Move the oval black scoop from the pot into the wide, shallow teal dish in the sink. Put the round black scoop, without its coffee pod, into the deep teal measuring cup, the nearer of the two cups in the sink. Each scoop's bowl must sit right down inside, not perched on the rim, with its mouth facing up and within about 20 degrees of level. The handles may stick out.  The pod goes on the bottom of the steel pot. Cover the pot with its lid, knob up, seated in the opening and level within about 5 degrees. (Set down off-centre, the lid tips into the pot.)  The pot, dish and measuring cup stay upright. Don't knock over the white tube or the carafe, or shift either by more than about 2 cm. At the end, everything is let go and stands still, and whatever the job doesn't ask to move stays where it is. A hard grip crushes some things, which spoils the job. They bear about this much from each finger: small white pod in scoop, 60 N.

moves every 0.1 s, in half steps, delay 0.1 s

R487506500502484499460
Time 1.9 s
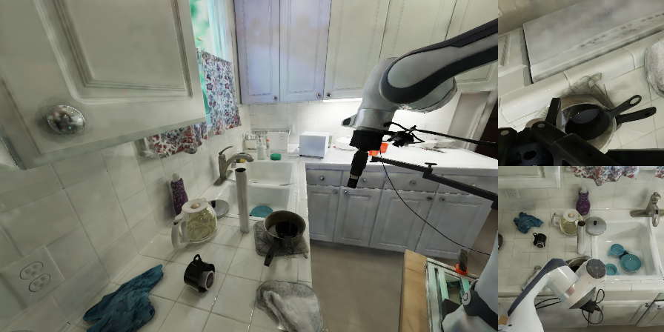C521 R575567365476596484448473419088e657478278

R476510497506468500460
R463514497508454500460
R458516500510446499465
R456516507510444499474
R458514513512444498483
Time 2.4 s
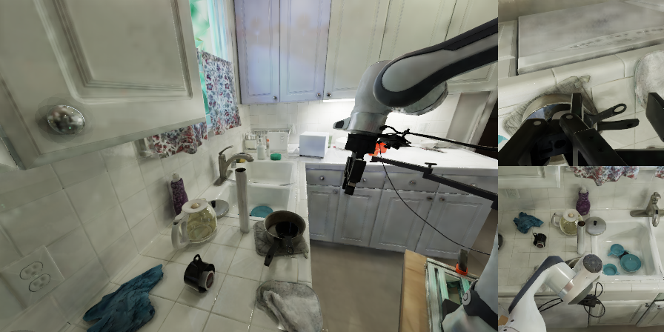C521 R570569362479596482466476409052e657477282

R459514517513442500492
R459514517513442500500
R459514517513442500500
R459514517513442500500
R459512517512442498500
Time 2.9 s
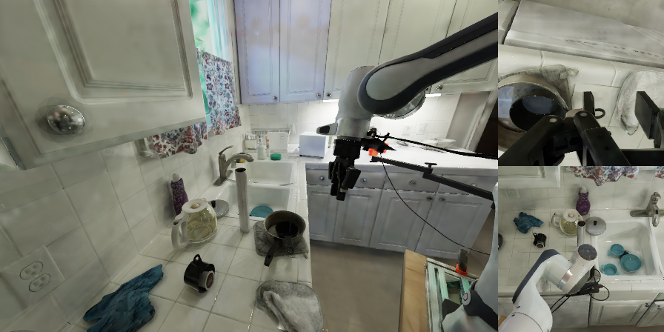C521 R563572361485597482500481402040e653474290

R457512517512442498500
R457512515513442500500
R457512515513442500500
R457514515513442500500
R455514516513442500500
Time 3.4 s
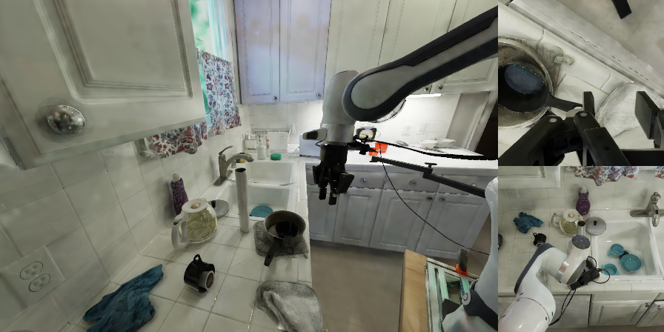C521 R555575361491598483534487407040e648472297

R453514516513442500500
R451514517513442500500
R450514515513444500500
R448514516513444500500
R450514515513442500500
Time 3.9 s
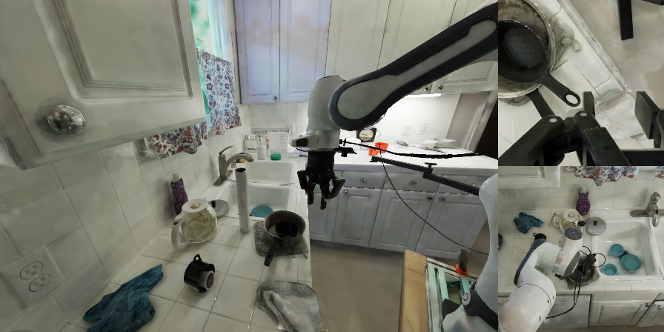C521 R547578360496599487564492423040e641470303

R450514515513442500500
R453518516513442500500
R453520516513442500500
R455524516513442500500
R455528516513442500500
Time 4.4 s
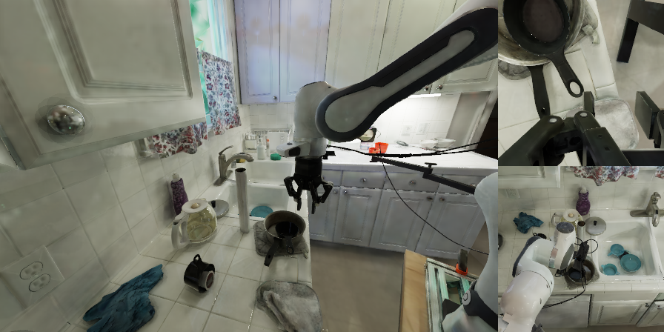C521 R540582360499600492587497450040e633469306

R457530515513442500500
R461532516513442500500
R467534516511456501500
R474532516509470501500
R479530515507480502500
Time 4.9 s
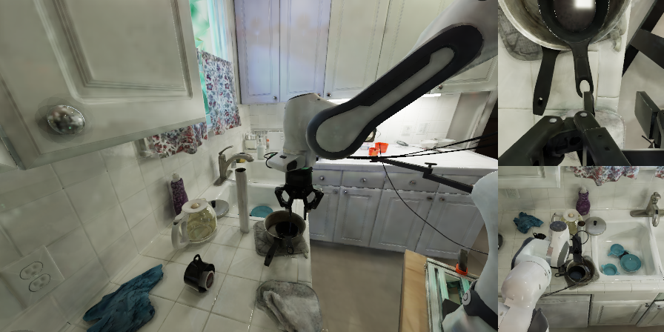C521 R534588360501600497598499479040e626468308

R485526513504486501500
R487522512504488501500
R488518510502490501500
R488518508503492503500
R488516508503492503500
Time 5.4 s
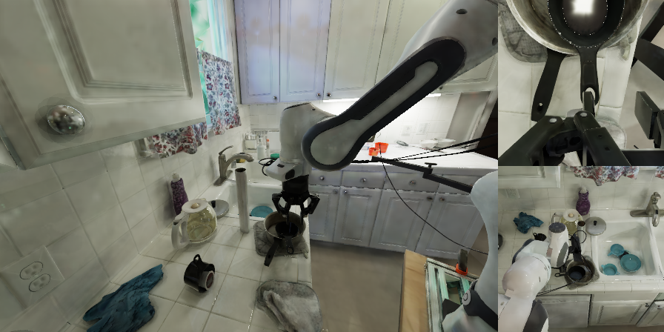C521 R532593360502600499599498486040e621468309

R487514506501492504500
R491510505501494504500
R490506503
R492502502
R492500502
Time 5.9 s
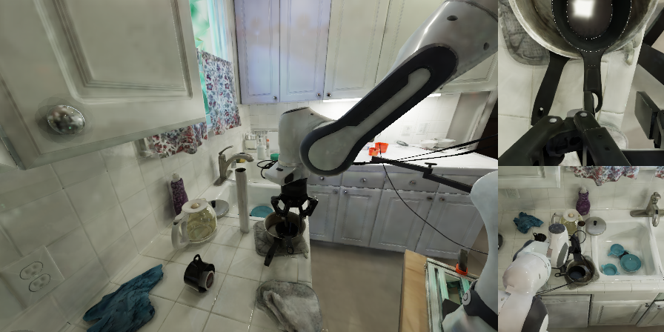C521 R531595361502600500599498488040e618468309

R492498502
R492498502
R494498500
hold
hold
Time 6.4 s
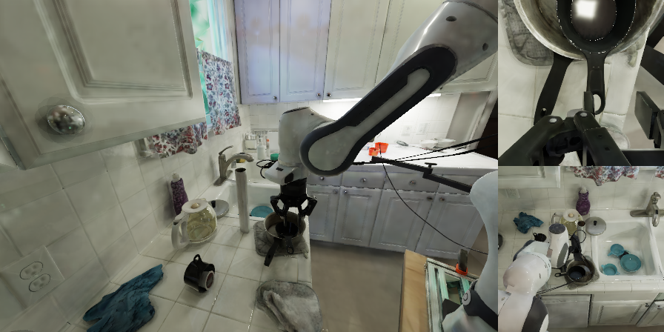C521 R530595362501600500599499489040e618468310

hold
hold
hold
hold
hold
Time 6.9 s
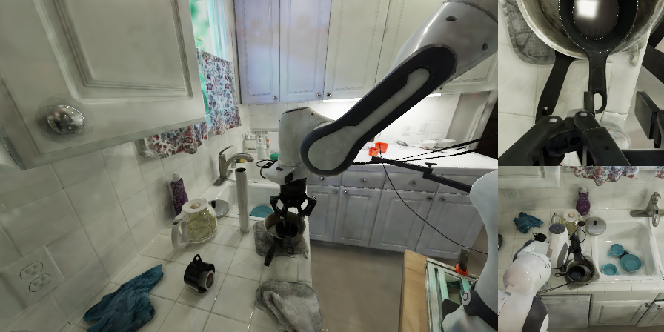C521 R530595362500600500599500489040e618468310

R498530499496500507500
R495558497491498513500
R496574499490498516500
R497580503491498513500
R495572506493498512500
R493560504495498510500
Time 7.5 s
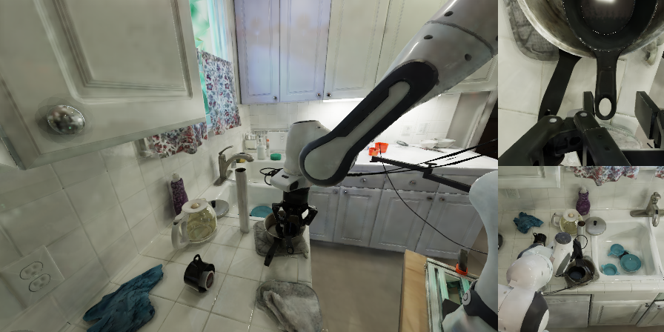C521 R529604361490599494599509489040e614469311

R493548504496498507500
R493534504
R495528504499498502500
R494524502499498502500
R494522502499498504500
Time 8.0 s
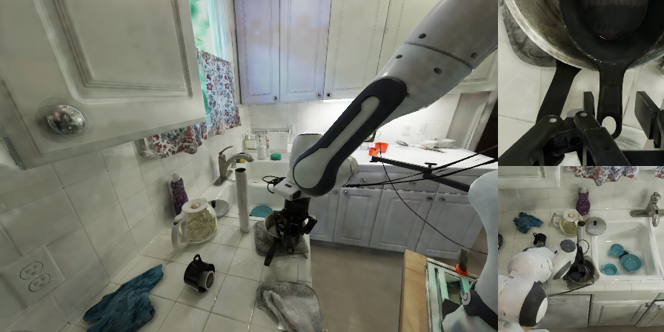C521 R529612361485598491598514489040e606470312

R494524502
R494524500499498502500
R494524500499498502500
R494518500
R493512498
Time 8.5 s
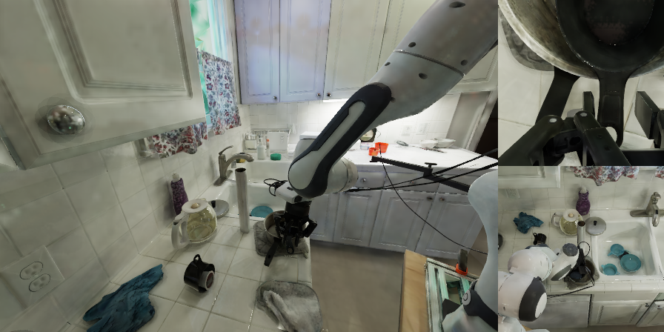C521 R529615361482598490598517489040e603471312

R491506499
R491504497
R491502497
R491504497
R491504499
R494502502
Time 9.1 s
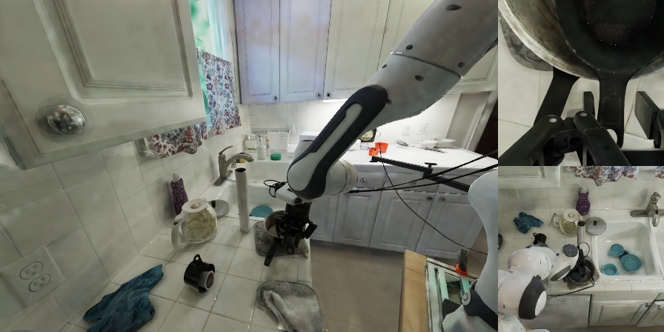C521 R528616361481598489598517490040e602471312

R497502505
R499500504
R501500504
hold
hold
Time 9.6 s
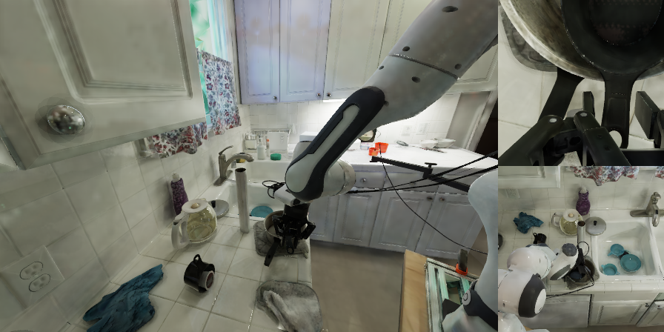C521 R528617361482598490598517490040e600472312

hold
hold
hold
hold
R499498498498498501460
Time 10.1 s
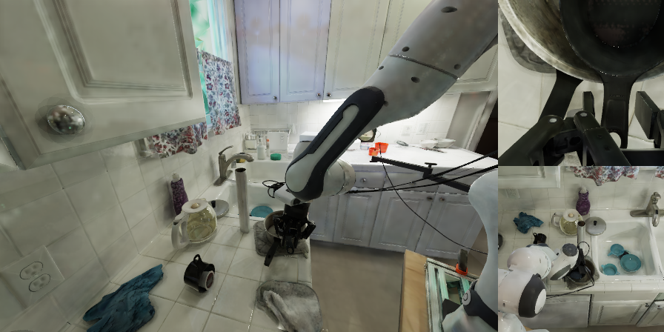C521 R528617361482598490598517490040e600472312

R499498498498498501460
R499498498498500501464
R501498498498500501473
R501498498498500501477
R501496498500500500477
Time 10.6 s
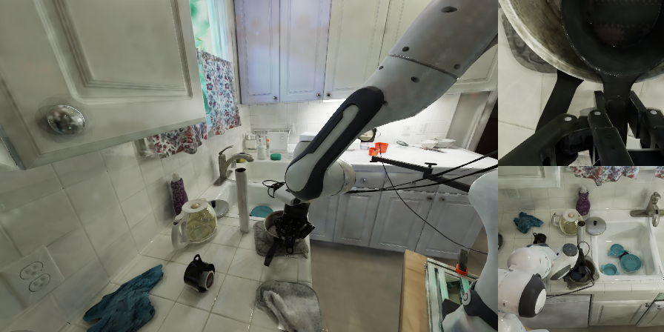C521 R528617361482598490598517490022e601472312

R501450498500500500477
R501402498
R503368516
R504348534499508502490
R509380562501512504490
R510424581505516503490
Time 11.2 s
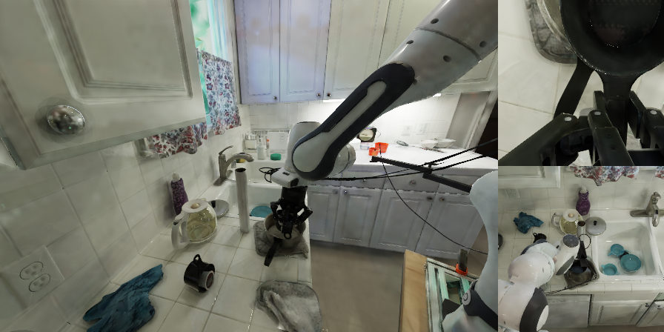C521 R526604364483598490598517492022e611469311

R508464589508518500490
R506492569508516493490
R505504572508512491490
R504508582508512491490
R504508597506512494490
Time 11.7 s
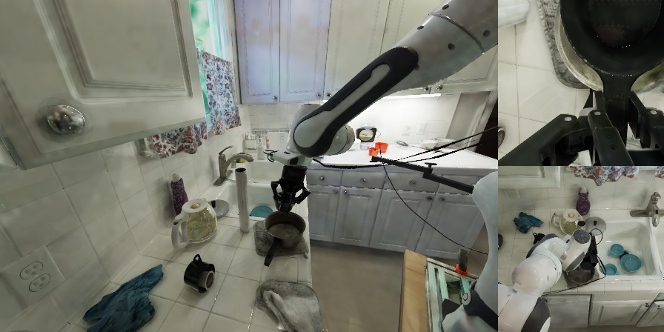C521 R527592379478597495596521484022e616469312

R504508582506510494490
R498516584503508495490
R495524585503506495490
R491530595501506498490
R493528580503506495490
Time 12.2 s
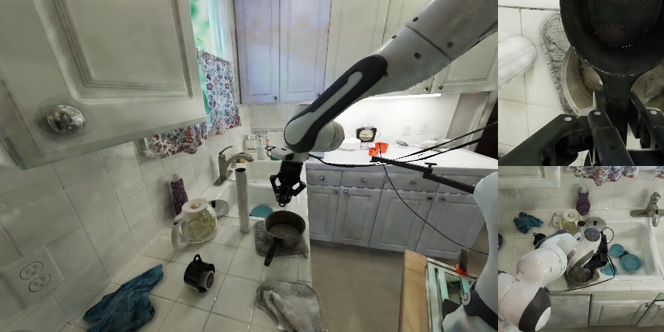C521 R528593393478597499595521479022e607471315

R489534581503506495490
R483540582503506495490
R477544591501506498490
R481538575
R476542578501504496490
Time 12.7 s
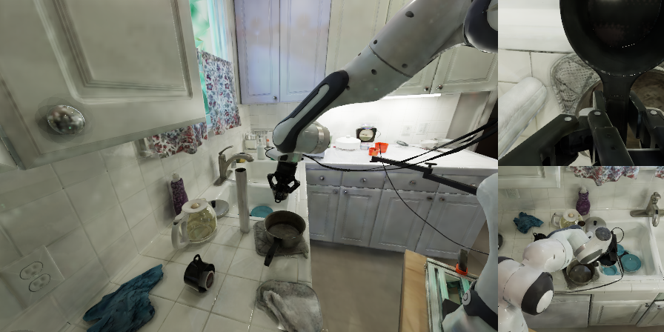C521 R526598406477597500594522475022e596475319

R470542580503504497490
R466544588504506499490
R472538573503506497490
R473542575
R471546578501504498490e455558558
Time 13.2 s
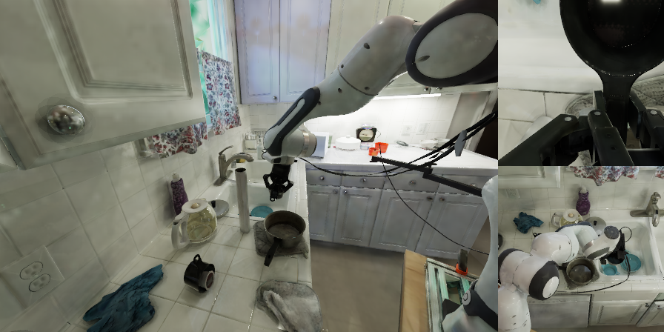C521 R523605421478597503593522471022e584483327

R470550587e458564567
R476544572500504500490
R475548575
R468550574502504499490
R462554581
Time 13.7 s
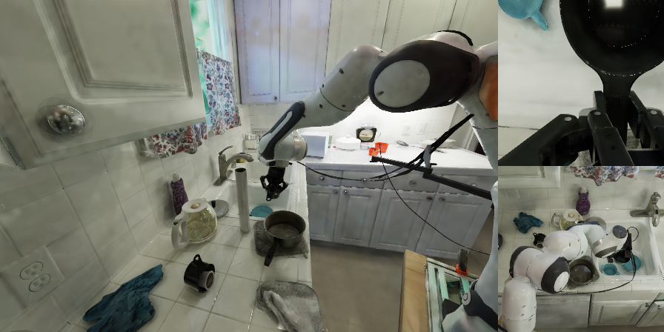C521 R520612433478597504592522469022e578492336

R466548567502504499490
R462552568502504499490e477572555
R459554571502506499490e480578558
R455558579504510501490
R464548567504510499490
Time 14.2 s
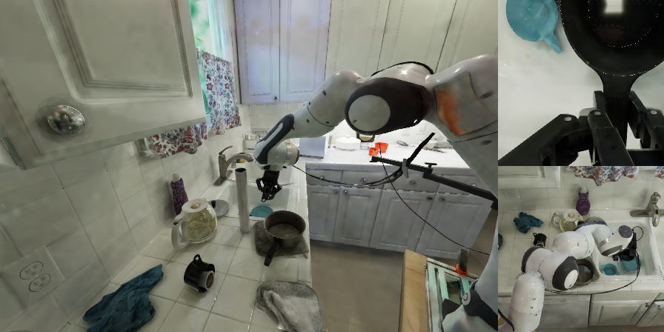C521 R515621444476597505591524468022e574503345

R465554569503510497490
R463560570503510497490
R461566577503510497490
R467556564503510497490
R471568557503508497490
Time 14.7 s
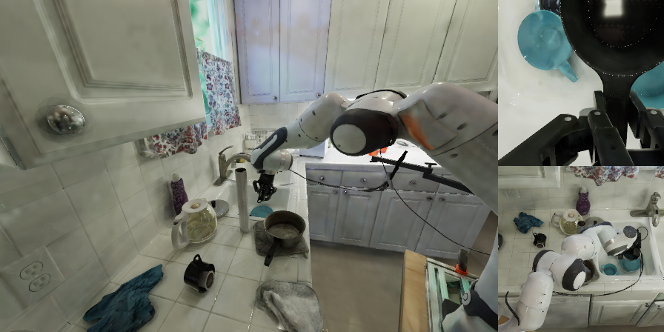C521 R510628455476597507590525465022e572515352

R473578550503508497490
R475590547502508499490
R478574538502506499490
R480582529
R479586521
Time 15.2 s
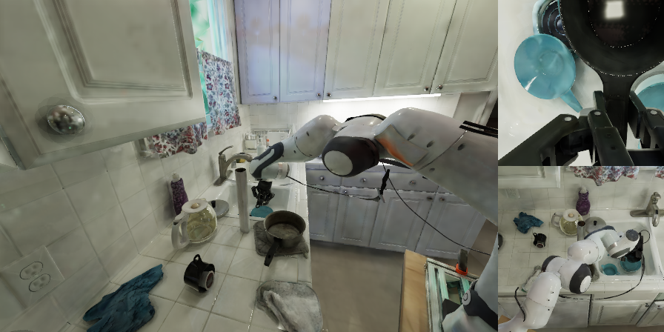C521 R508643463476597509589526463022e571531359

R477590515
R478574511
R478568511
R481558512504506499490
R481552512504506501490
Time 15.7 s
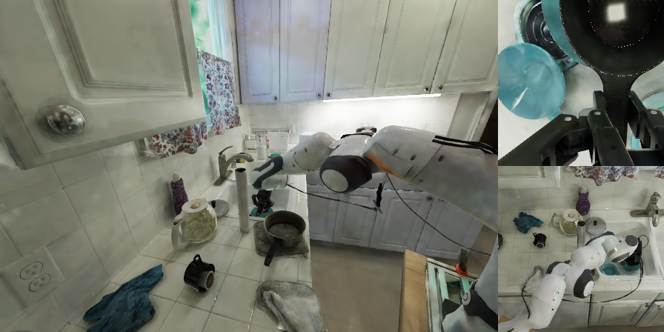C521 R508656464476597508589525462022e571544362

R482546510504504501490
R482536510
R484530509504504501490
R484526509504504499490
R483526507504504499490
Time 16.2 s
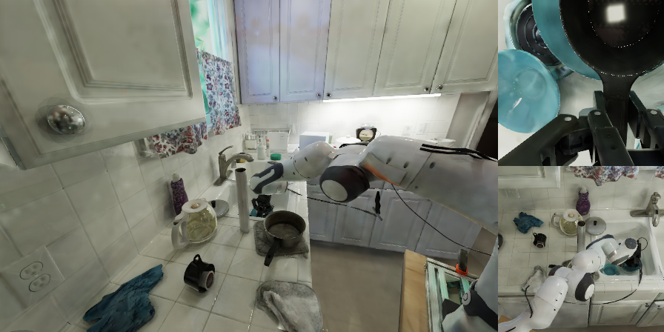C521 R508663465476597508589525462022e572551363

R485528505504504499490
R486528502
R488528502
R488520502
R489514504
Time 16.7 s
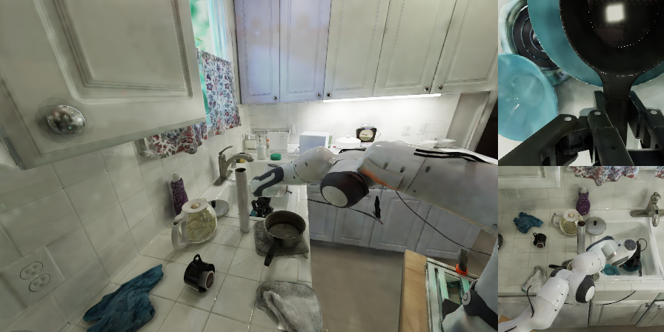C521 R507666465476597508589525462022e573555363

R489510504
R488506502
R488506502
R489508499
R491508499
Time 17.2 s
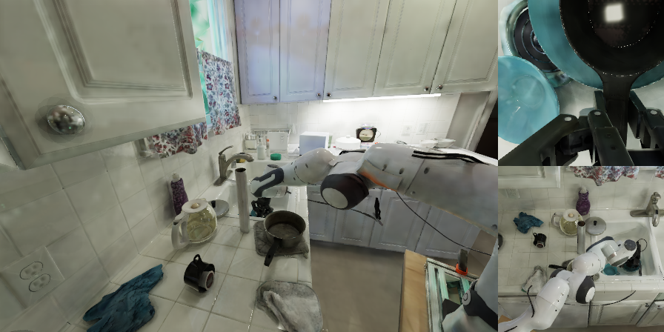C521 R507667465475597509589526462022e573557363

R496508499
R498504501
hold
hold
hold
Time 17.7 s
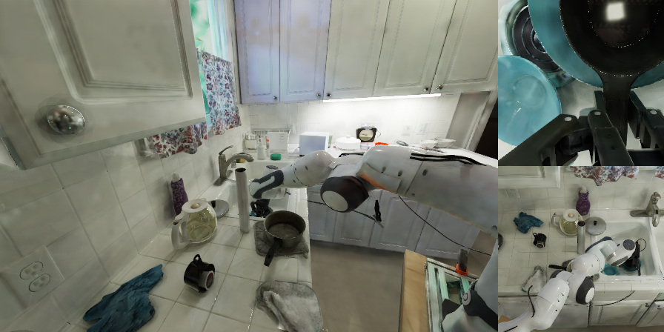C521 R506668465476597509588525461022e573558363

hold
hold
hold
R502500501502500499527
R502500501500500500527
R504500499500500500527
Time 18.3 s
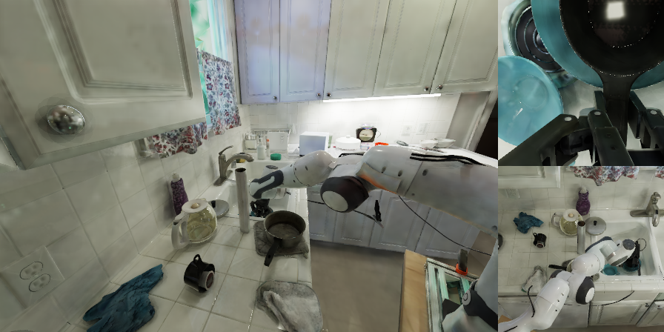C521 R505668465476597510589526461026e573558363

R503500497499500498519
R506452494499500498511
R509406489
R522366468499496498500
R533342444497490497500
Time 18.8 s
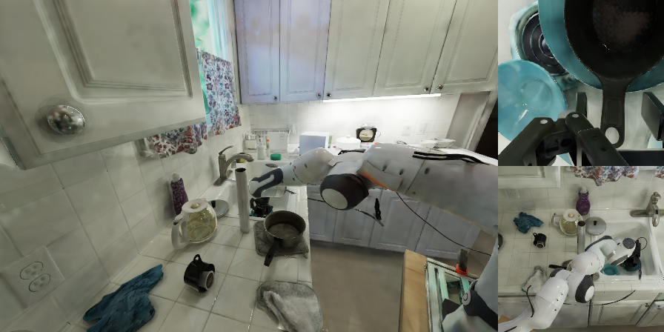C521 R506663467477597512589526461050e572554362

R533378438495490497500
R548384416493486496500
R558390403494484494500
R565382390500476494500e536304439
R552408405501480498500e539342450
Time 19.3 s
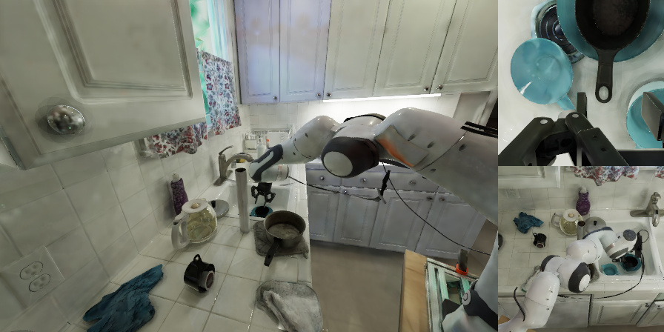C521 R510640462479597513591524466050e570527357

R549400393504476499500
R544394382511470496500
R544382370520466492500
R532408386515472493500e555368420
R532408373517474487500e555374406
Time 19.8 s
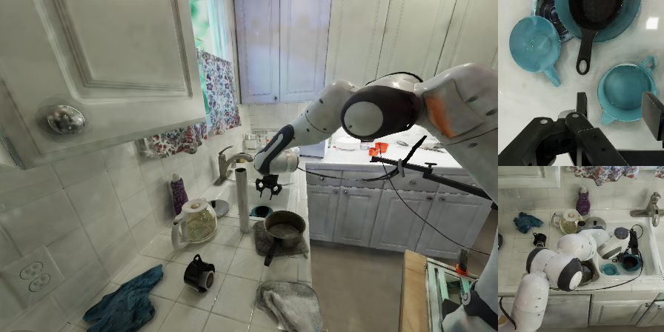C521 R516625452481596518595523479050e574506348

R538408369521474479500
R542404357526472475500
R530426380516480485500
R531428369515480487500
R535440383512478492500
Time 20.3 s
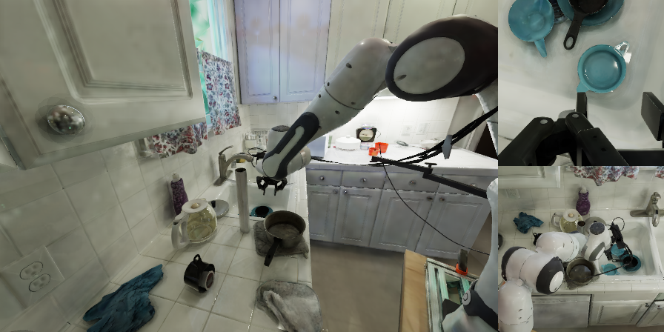C521 R520608434490594531599511499050e580487330

R538444386511476496500
R535450383508474500500
R529462403505480503500
R518464402502478506500
R508462401500476506500
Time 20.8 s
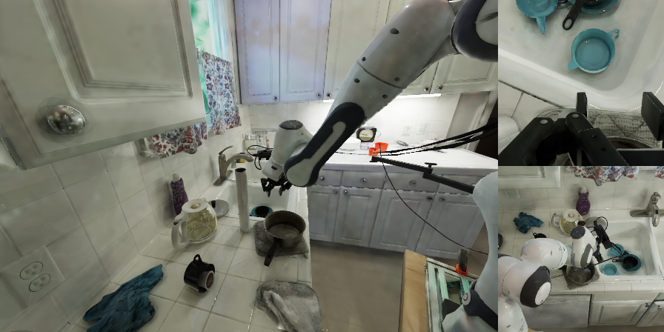C521 R524599416489591539599505515050e592476318

R500460396500472506500
R498464413500476506500
R493462410500476506500
R493462408502474508500
R489460401502470508500
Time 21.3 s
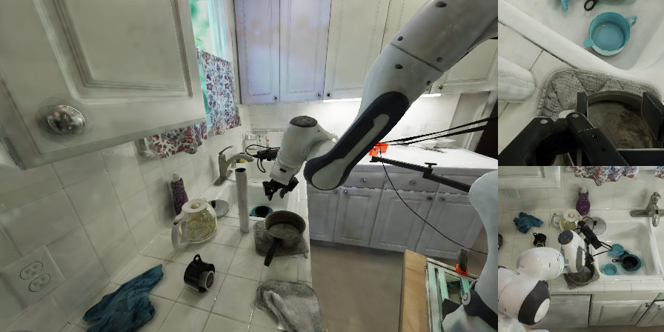C521 R522594401482590539595505531050e604471315

R491466417502476508500
R490468413504476507500
R487470410508474506500
R485470402510472505500
R491474423508480506500
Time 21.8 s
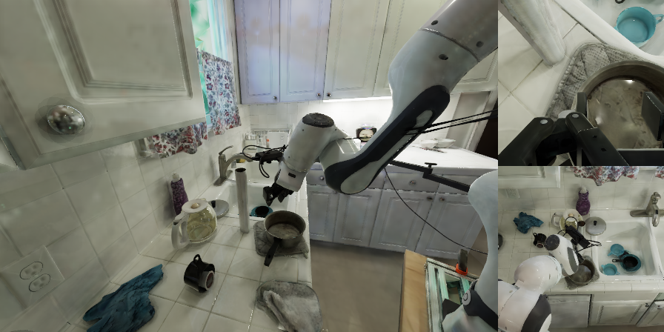C521 R518590386473588539588505547050e615469313

R488474426510480505500
R484476427514480506500
R477476419519476507500
R483480436514482506500
R475484439514482506500
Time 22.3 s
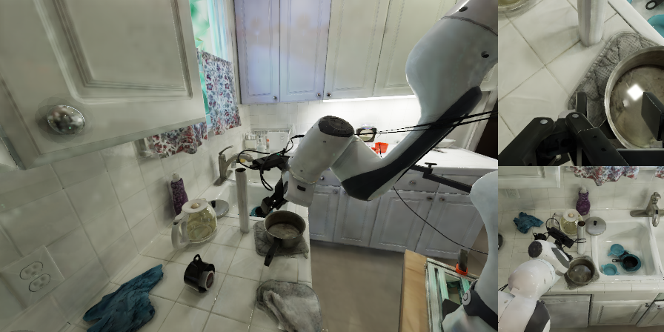C521 R513588370465584542579503561050e620468310

R464486442516482505500
R454488437519478507500
R461490453516484505500
R448494461516486504500
R438498467516486504500
